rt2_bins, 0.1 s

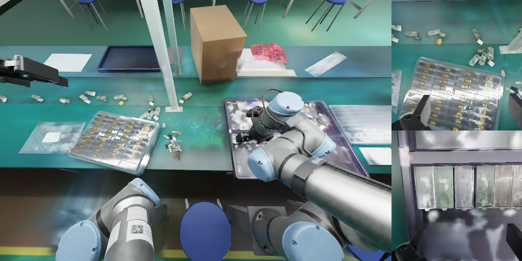R 356 -258 46, 0 0 -100, 3 -100 0, 87. L 374 374 408, 48 2 -88, 1 -100 -2, 88. Camera 125 0 640, 45 1 -89, 1 -100 0

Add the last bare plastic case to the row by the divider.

0 129 123 134 128 128 128 1 128 128 128 128 128 128 0
